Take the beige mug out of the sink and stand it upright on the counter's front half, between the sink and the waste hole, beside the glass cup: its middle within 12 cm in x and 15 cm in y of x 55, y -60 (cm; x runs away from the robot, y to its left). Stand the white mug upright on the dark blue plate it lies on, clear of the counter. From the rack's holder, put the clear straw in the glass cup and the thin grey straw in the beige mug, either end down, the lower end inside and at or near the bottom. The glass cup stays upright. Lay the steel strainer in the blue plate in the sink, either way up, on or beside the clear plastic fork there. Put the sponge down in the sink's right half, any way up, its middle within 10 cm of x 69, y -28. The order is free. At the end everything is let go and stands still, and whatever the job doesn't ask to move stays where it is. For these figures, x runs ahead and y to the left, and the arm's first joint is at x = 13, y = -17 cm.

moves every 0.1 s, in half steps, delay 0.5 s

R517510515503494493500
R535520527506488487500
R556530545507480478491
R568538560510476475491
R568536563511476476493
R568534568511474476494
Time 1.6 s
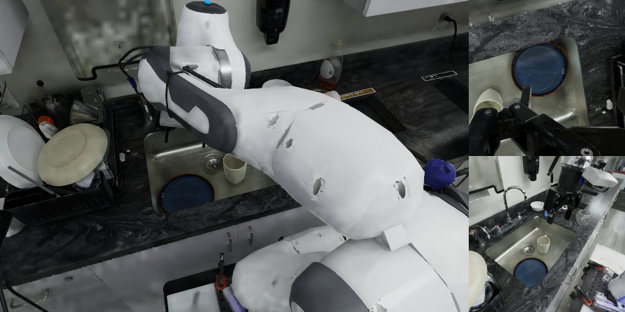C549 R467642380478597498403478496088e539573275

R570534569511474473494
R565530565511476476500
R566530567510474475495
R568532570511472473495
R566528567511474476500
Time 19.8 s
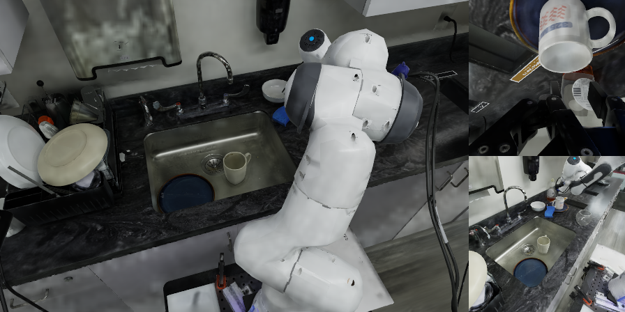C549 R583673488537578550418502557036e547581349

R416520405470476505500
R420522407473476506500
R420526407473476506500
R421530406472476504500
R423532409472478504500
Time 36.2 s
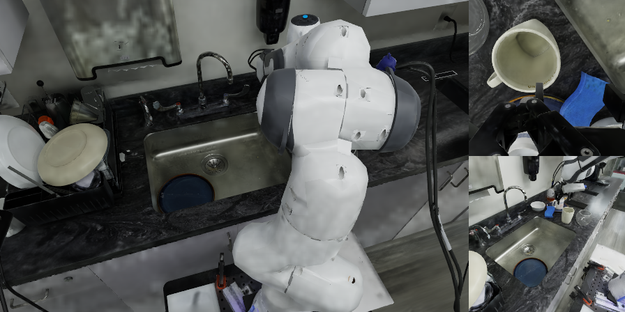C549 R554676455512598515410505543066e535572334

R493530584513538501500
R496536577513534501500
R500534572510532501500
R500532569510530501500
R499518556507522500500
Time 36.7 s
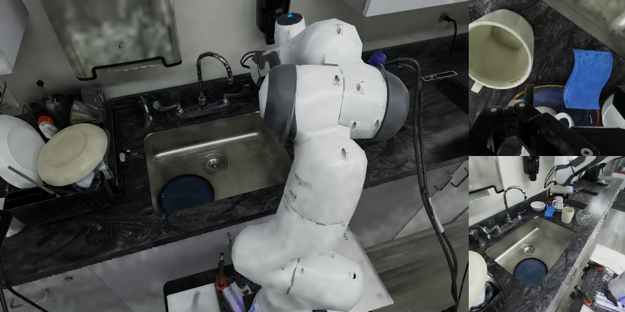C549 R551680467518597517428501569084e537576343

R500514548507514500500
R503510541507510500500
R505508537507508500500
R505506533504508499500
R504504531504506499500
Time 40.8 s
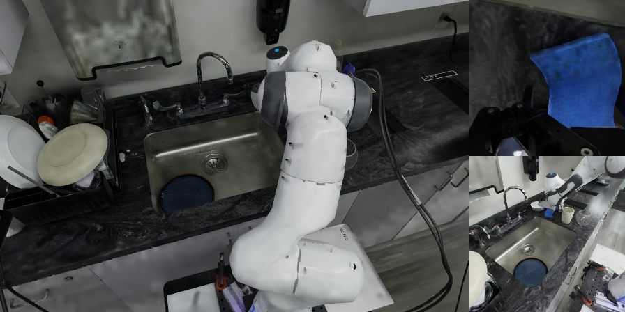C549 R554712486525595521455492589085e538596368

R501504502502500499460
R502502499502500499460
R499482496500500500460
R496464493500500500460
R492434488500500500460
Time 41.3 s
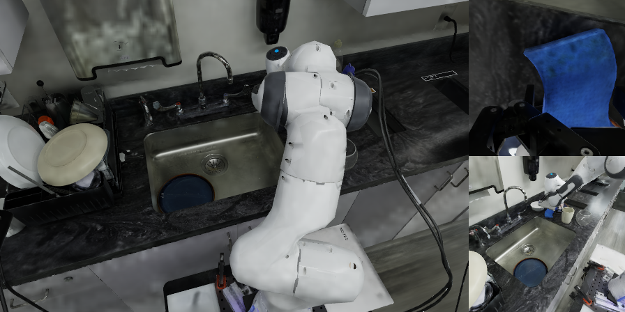C549 R554711488525594524453490588073e538596368

R489406483498500501460
R487418480
R487442473494500502490
R486470468492500503490
R488490467491500504490
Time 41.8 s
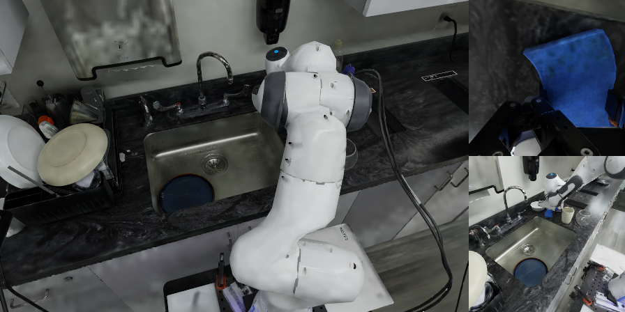C549 R554710489526593526453489588059e538595367

R488496467491500504490
R489494469491500504490
R490490473492498503490
R492488481
R495492489
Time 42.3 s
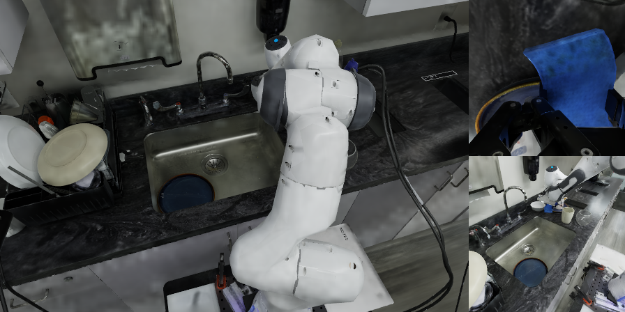C549 R554700491527592528453487587059e537592364

R499496496
hold
R502504503
R502504503
R503504505
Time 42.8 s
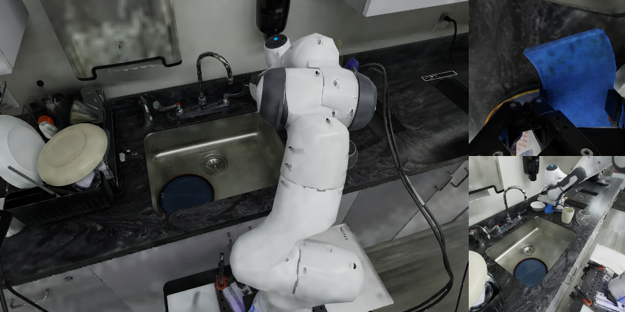C549 R553699487526593525453490588059e537590363

R503502505
R502502506
R502502506
R499502506
R499502506
R480504492498494504490
R463506476493488507490
R444510458488480510490
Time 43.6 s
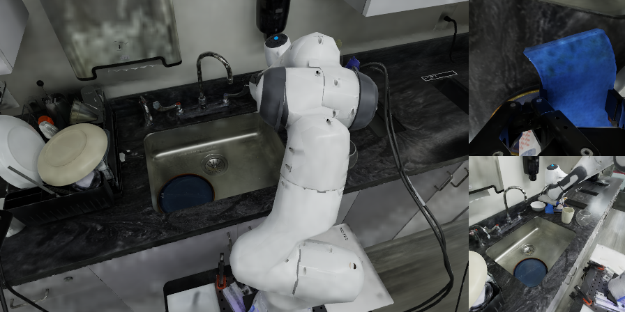C549 R553699486526594524453490588059e537589362

R433508441483476511490
R438502435482478509490
R438498428481476510490
R437498422481474510490
R446498425482476509490
R447506423481476510490
R447512420481476510490
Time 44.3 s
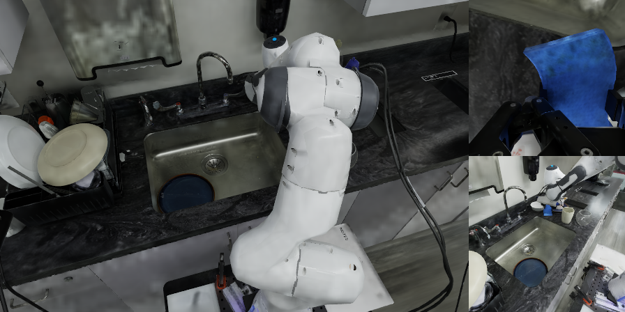C549 R544702482518596521445492583059e537589361

R453512428482478509490
R457526430486480507490
R459538431487484506490
R465540437489486505490
R469550442492490503490
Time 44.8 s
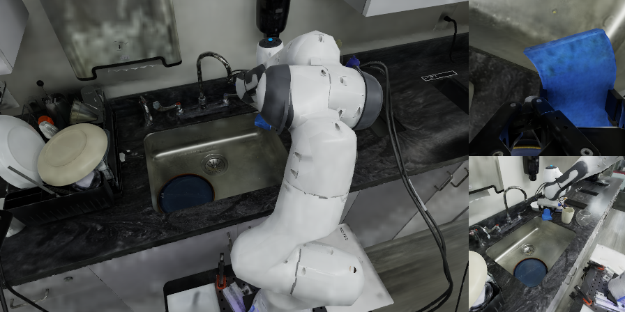C549 R532704472508599512433497574058e537586358

R471558449495492503490
R475558459498494504490
R476570468
R477582472
R478578478
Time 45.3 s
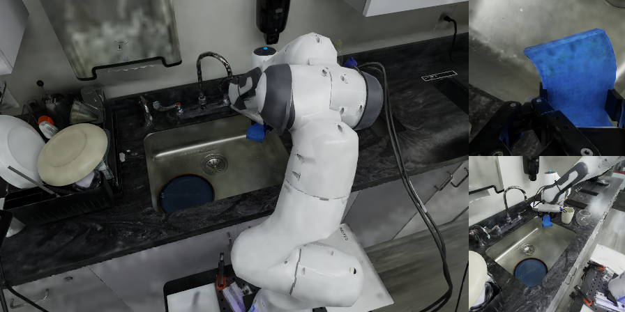C549 R523711460502600502424500565058e536585357

R485586484
R491590489503500498490
R497584495504500495490
R501584502504502495490
R502580506506502494490
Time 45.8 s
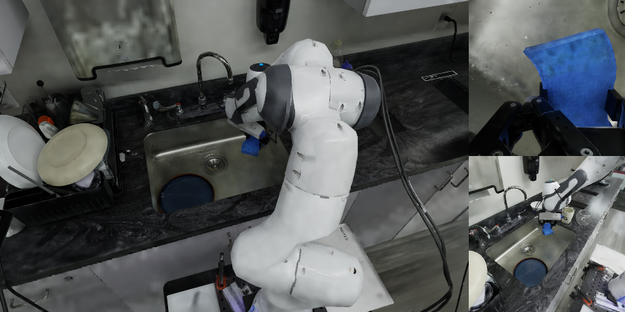C549 R518722452499600499422500562058e536587359

R504572509506502494490
R503564512506502494490
R504544517506502494490
R504536521506502494490
R505532523506502494490
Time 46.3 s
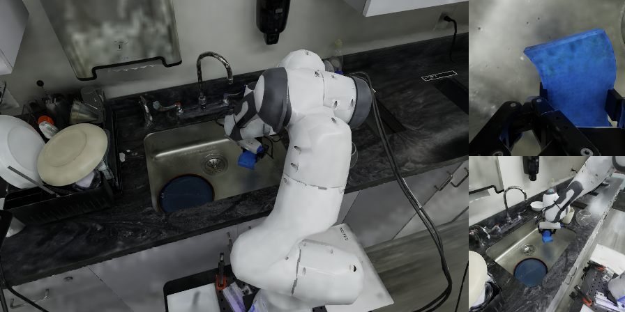C549 R515737448498600498421500561058e536592365

R507530522506502494490
R506530520506502494490
R506530520506502494490
R505526518506502494490
R505526518507502496490
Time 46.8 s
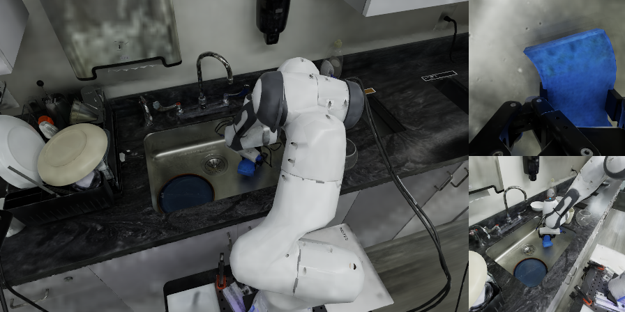C549 R515746447498600497421500561058e536597369

R505526518507502496490
R507522517506502494490
R507516517506502494490
R505512518506502494490
R505508518506502494490
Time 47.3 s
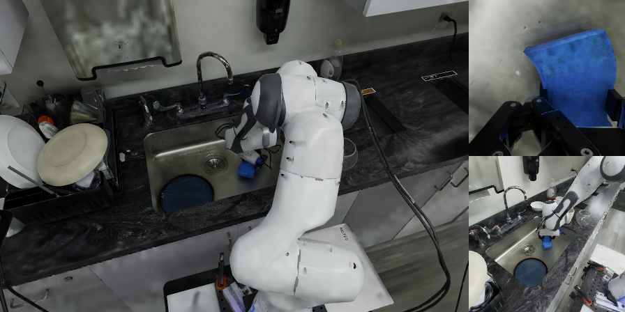C549 R515750447498600497421500561058e535600371

R505508518506502494490
R507508517506502494490
R504508514504502495490
R501506509
R502504506
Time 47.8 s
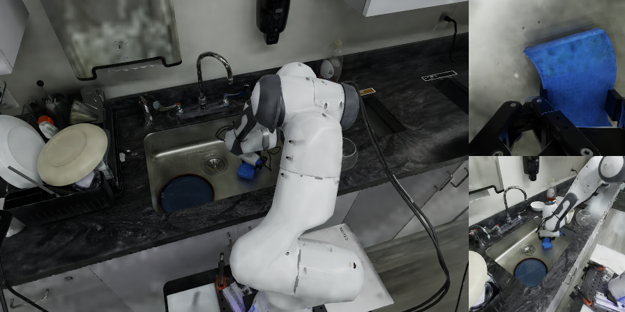C549 R515752447498600497421500561058e535601372

hold
hold
hold
hold
hold
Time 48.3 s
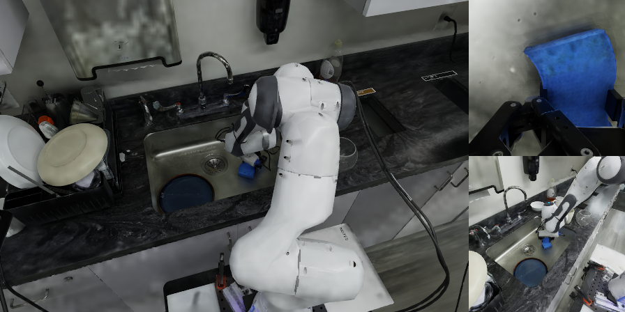C549 R515753449500600499421501562058e534602373

hold
R501498497500500500520
R501496497500500500520
R501494497500500500520
R499492498500500500513
R499466498
R499442498
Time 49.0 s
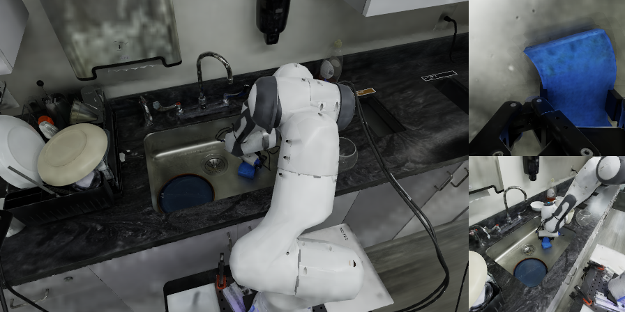C549 R516753450500600500421501562058e534602373

R486406497500494500495
R471376493498488501495
R442372485496472501485
R419382479494460502488
R413410473491450501481
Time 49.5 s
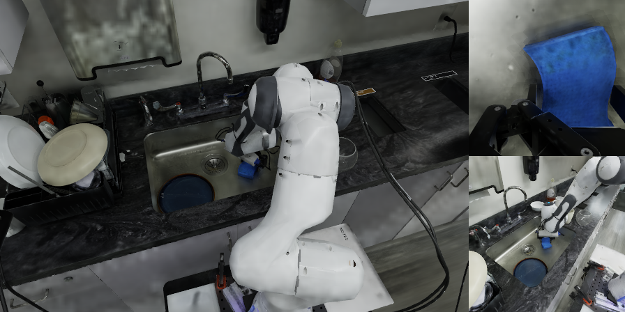C549 R516752450500600500422500562078e534602373

R415434472491446501490
R431458476493444500483
R443472482493442500492
R452486489493442497486
R457494493493440497494
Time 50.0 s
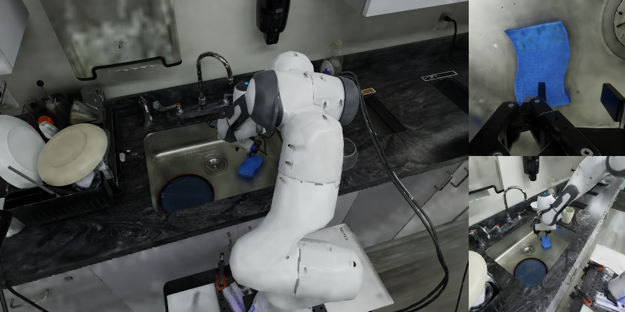C549 R507735455501600503414499551061e532594367

R451510499493440497491
R445522500494440499500
R438544505494442499495
R438554507494448499500
R442554510494456499500
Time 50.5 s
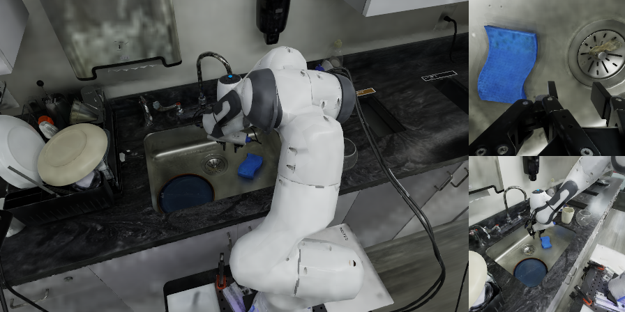C549 R493729453500600503401499516036e529593366

R456554510494468499500
R471548510496478501500
R484540508496484501500
R491532508497488499500
R493526507499490498500
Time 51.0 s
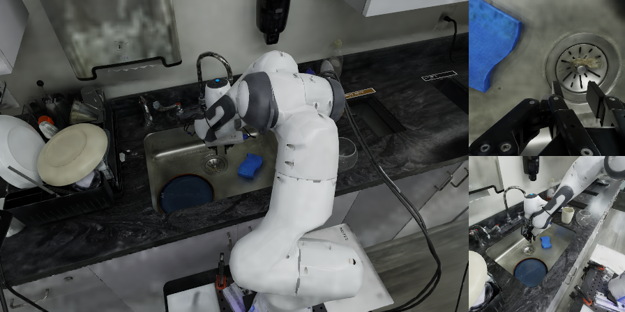C549 R483736453500600502401501483032e527598370

R493520507500492500500
R492518506500492500500
R493516507500492500500
R493516507500492500500
R493514507500492500500
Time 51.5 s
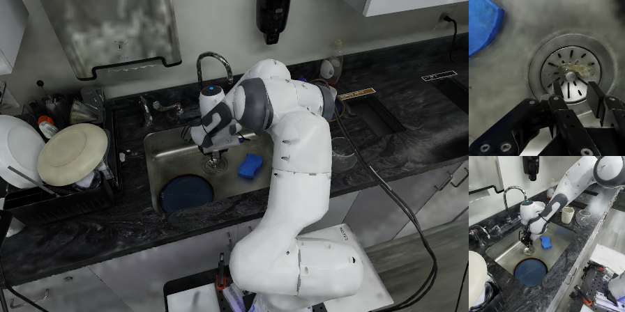C549 R479744454500600500403500475032e525605375

R493508507501494502500
R496504508501494502500
R497500507
R497498507
R496498505
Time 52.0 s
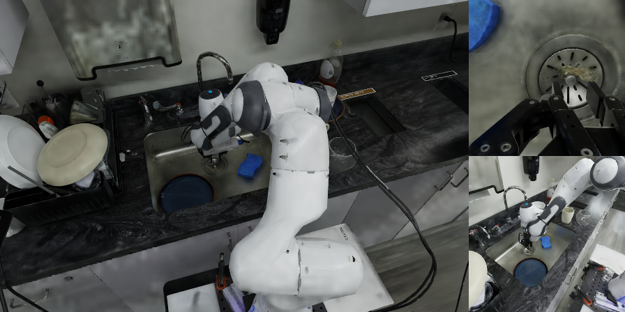C549 R478747454500600499404500474032e525607376

R496498505
R497498502
hold
hold
hold
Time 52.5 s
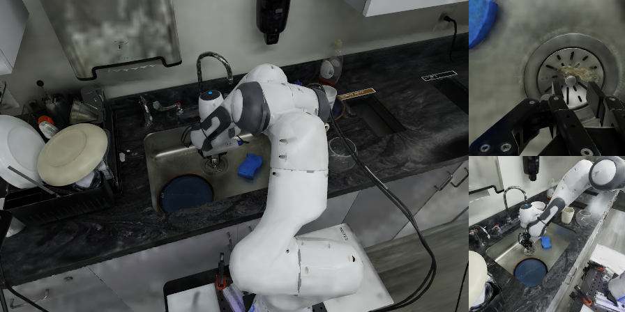C549 R478749454500600500404500473032e524608377

hold
R500512500
R499522498
R497540499
R496554498
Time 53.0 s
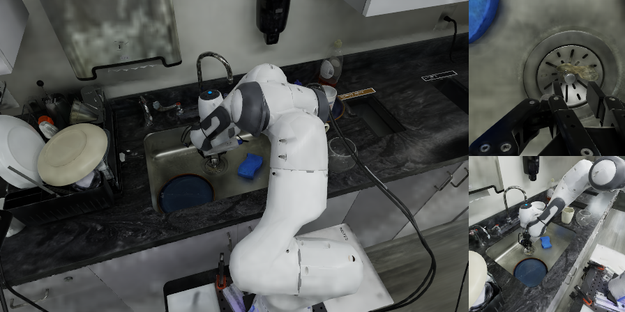C549 R478748455500600500404500471032e524608377

R496554501
R496546501
R498528504
R499512506
R499502506
R501498504
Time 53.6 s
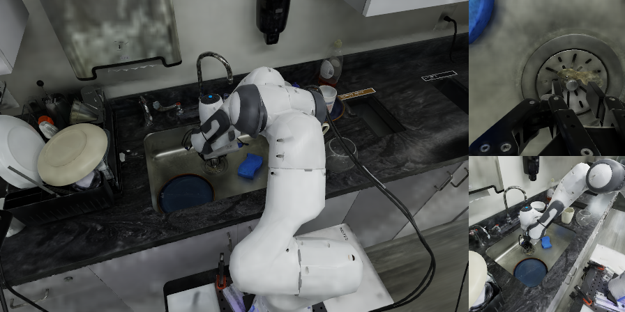C549 R478754454500600500404500471032e523611378

hold
hold
R502502499501500497468
R502502499501500497468
R501502497499502498471
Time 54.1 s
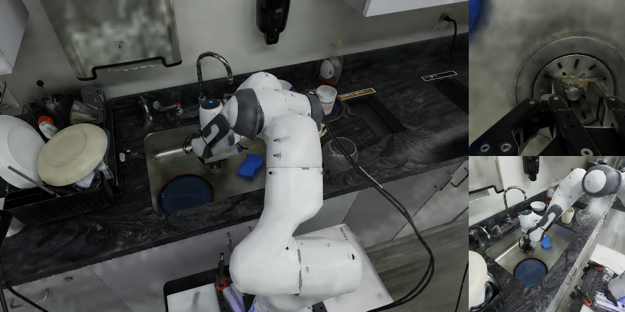C549 R477758454499600500404499471032e522615380

R501502497500502500481
R502482499500502500487
R502464499500502500487
R502432499500502500487
R502404496
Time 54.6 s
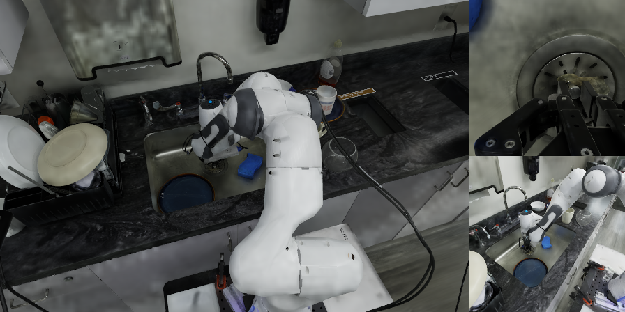C549 R477758455500600500405500470017e522615380

R502412492
R506432480
R506460470493502500490
R506478465491502501490
R506486465491502501490
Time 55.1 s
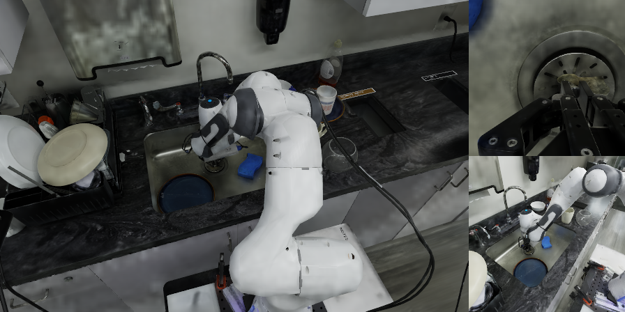C549 R477756456500600502404500471013e522614379

R505484468491502501490
R505482475494502502490
R503482483
R502488492
R501496497
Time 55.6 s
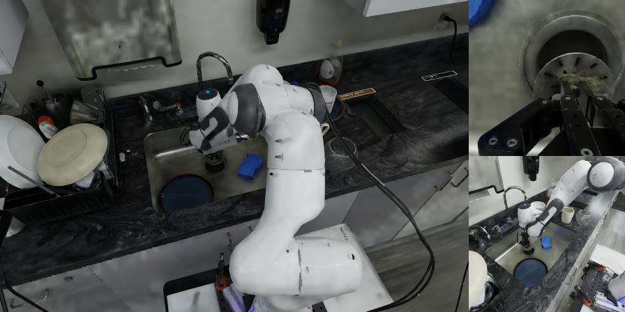C549 R477748458501600503405502470013e522609377

hold
R499504503
R498504504
R499504506
R499504506
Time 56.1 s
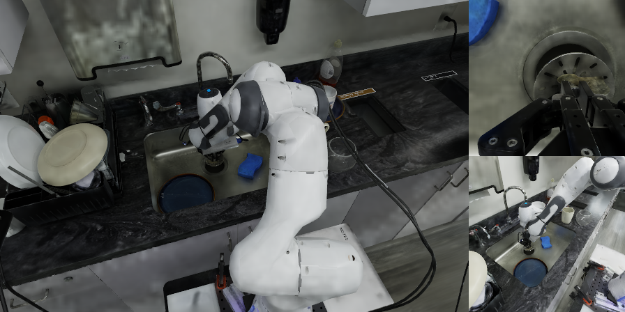C549 R478745454501600500404501472013e523606376

R499504506
R499504506
R499504506
R498504504
R487490492
R476476478
R461462456
R454450437
R462448434
R463448426
R464450420
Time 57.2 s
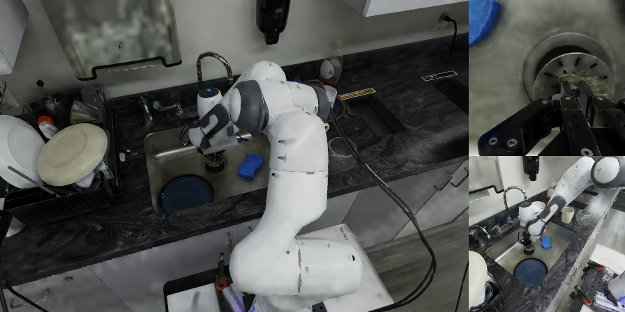C549 R477745454500600500404500471013e523605375

R470456426
R465460422
R462462420
R464466428
R459470424
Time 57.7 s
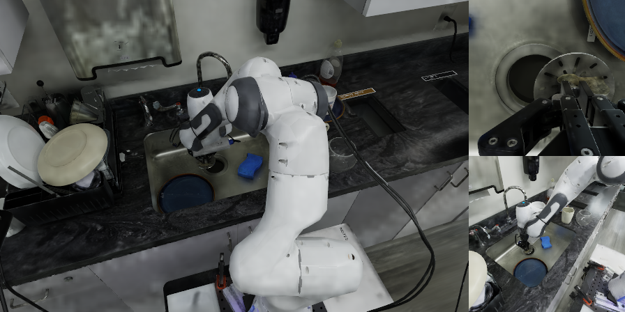C549 R468740445499600499405499469013e521600371

R457472423506504501490
R461476430506504501490
R467498438506504501490
R475516452506504501490
R479528461506506501490
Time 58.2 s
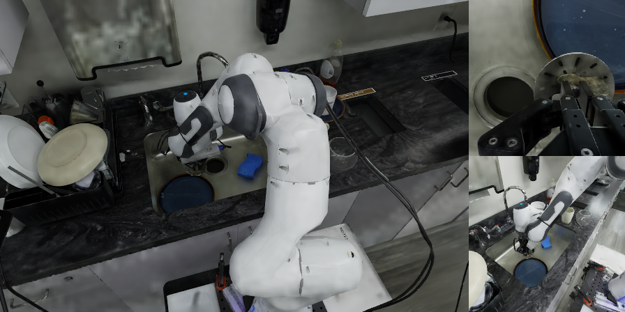C549 R461734433500600498405500469013e518593365

R484530472506504501490
R490532485506504501490
R493532497507502500490
R498532504507502500490
R497530507507502500490
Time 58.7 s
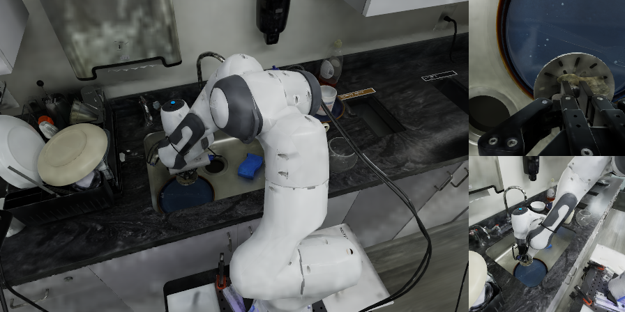C549 R453734421500600497405499469013e514590361

R496528508507502500490
R494522509507502500490
R492522510507502500490
R492522510507502500490
R492518513507502500490
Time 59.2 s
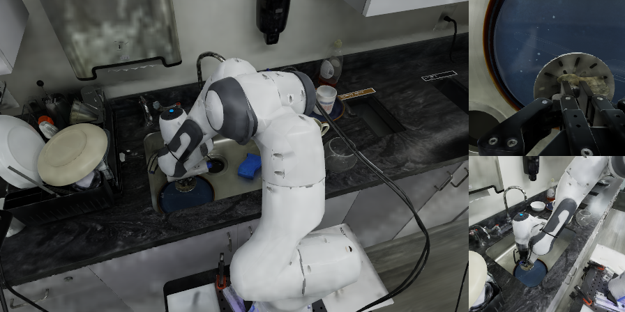C549 R452739417500600497405499470013e512591362

R492514513507500500490
R490510514507500500490
R490508514508500502490
R491506515508500502490
R491506515507502500490
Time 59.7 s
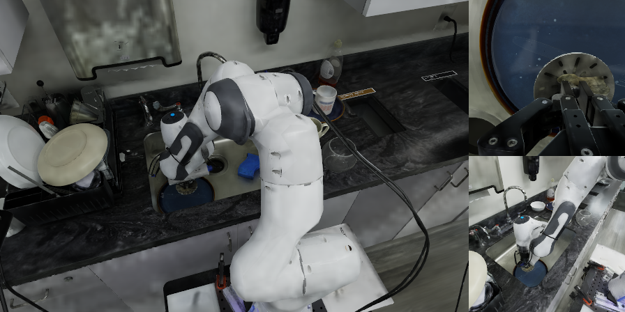C549 R453742416500600497404499471013e511593363

R492506510
R494506506
R495504503
hold
hold
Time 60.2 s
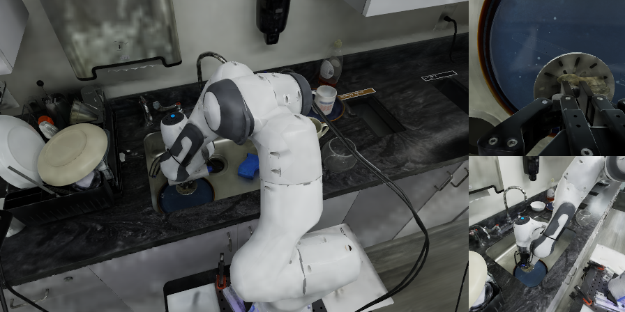C549 R452743417500600498404500470013e511593364

hold
hold
hold
hold
R502496499500498500519
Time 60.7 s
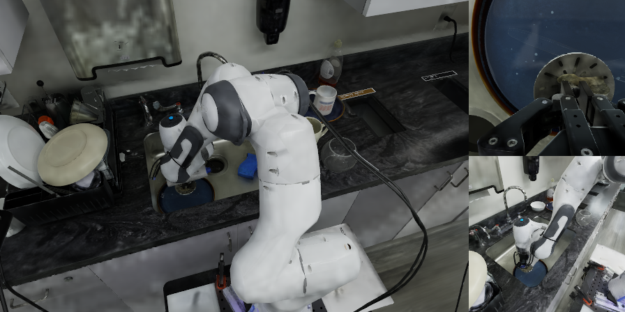C549 R451744418500600500404500471013e510594364

R502496499500498500519
R502492499500498500518
R502490499500498500510
R502466499
R502442499
R495406489499496503500
R493376476501492504500
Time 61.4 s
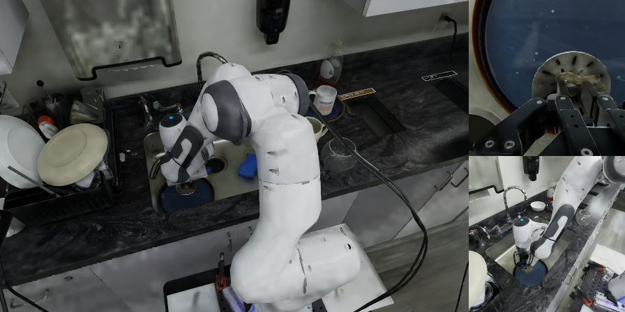C549 R451744418500600500404500471030e510594364

R491362453499486506500
R490360434500480507500
R490364423501476509500
R491370417501474509500
R492374419503474508500
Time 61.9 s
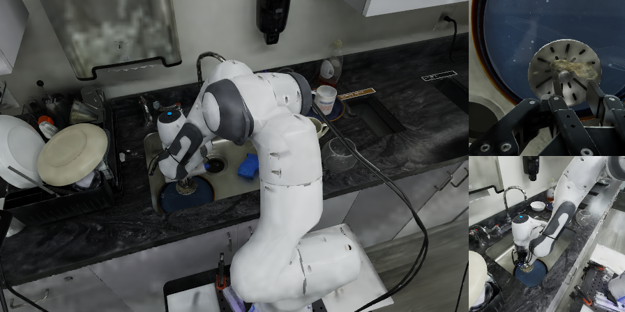C549 R448735421497600503405498470032e512590360

R493376421504472509500
R490380423504470509500
R488382424507470510500
R482386426507468510500
R478390426508466512500
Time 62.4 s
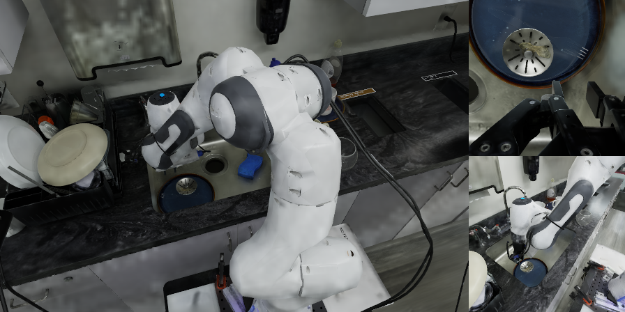C549 R439711413487599505410490458032e515578344

R469394427509464513500
R462398427509462518500
R450404428510460519495
R442408430510456522495
R435418435511454524500
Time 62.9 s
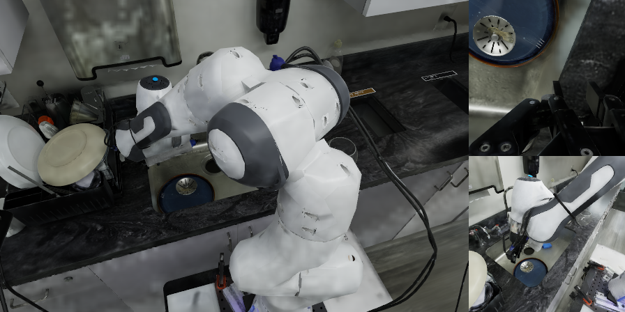C549 R431691404476597506419483444032e515570325

R427424440510454527500
R423436448508454526500
R419444453507456524500
R430458462504464521500
R423466467502466521500
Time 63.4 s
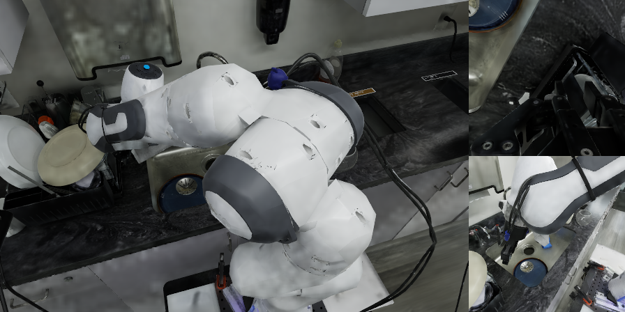C549 R417671392461592506439479423026e515568308

R414472468500466522500
R414476471500466522500
R404482475500468522500
R399486478503470522500
R401488481502472521500
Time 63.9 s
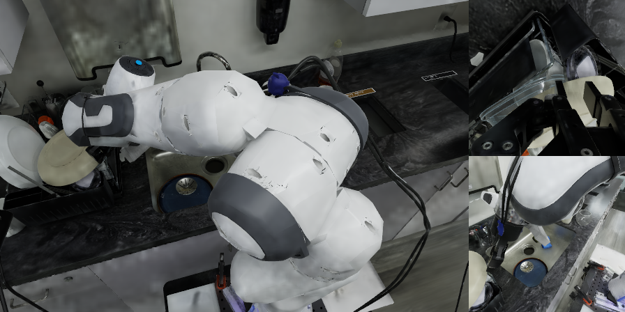C549 R405661386449586503460479411026e516568305

R395494483502474521500
R389498484502476521500
R393500487502478521500
R391506488502480518500
R395512490503480515500
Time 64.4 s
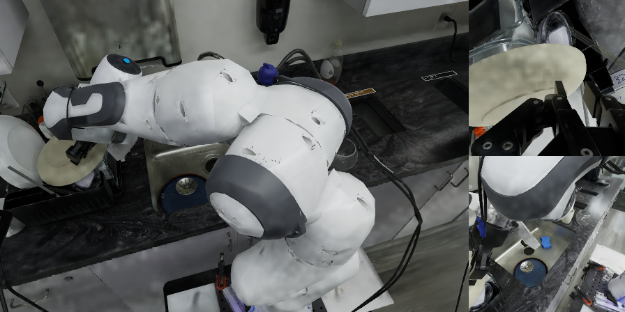C549 R391657381442581495479479404026e514568312

R401514491503482512500
R423510493502486511500
R435514495501490509500
R446516497500492507500
R452516496502492506500
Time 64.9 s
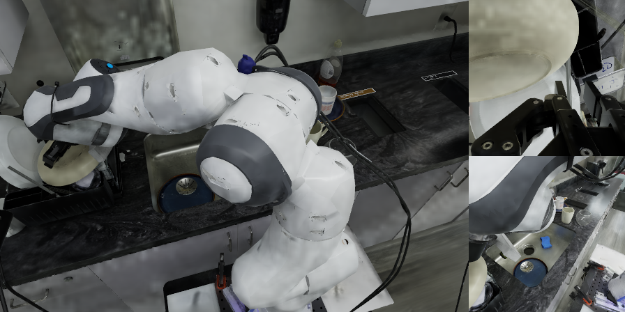C549 R375657378435576489493480402026e509571324

R456516495502494506500
R462514496501496504500
R467512498
R470510498
R473510499501498504500
